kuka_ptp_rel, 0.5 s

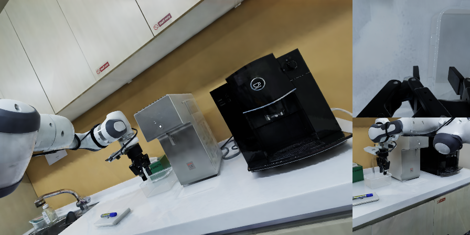R joints 47 55 -51 -64 41 105 91, 731 242 109, 5 1 -100, 100 0 5, 47. Camera 35 -305 273, 93 36 3, 34 -83 -45

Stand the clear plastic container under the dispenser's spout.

PTP_REL {A1 0.19, A2 1.64, A3 0.80, A4 -1.47, A5 0.83, A6 2.67, A7 -0.23}
GRIP(48.0)
